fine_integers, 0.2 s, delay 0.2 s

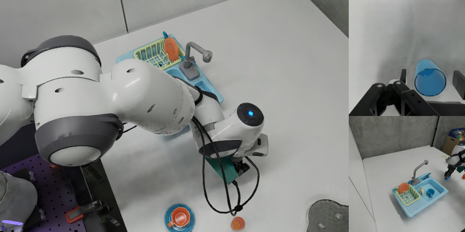R 647 -144 43, -2 -1 -100, -18 98 0, 67. Camera 336 -362 984, 22 43 -87, 89 -45 0
64658,-14368,4329,2752,-31120,65,6695

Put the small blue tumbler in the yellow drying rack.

64901,-14305,4275,2821,-31161,-33,6735
